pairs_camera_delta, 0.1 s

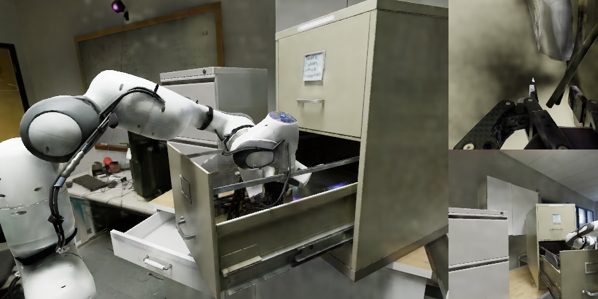R 157 205 794, 5 83 56, -17 -54 82, 42. Camera 589, -5 -97 -24

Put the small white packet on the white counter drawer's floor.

position x=-11 y=+3 z=+4 rotation rx=+0.9 ry=-2.3 rz=+2.4 grip=+7
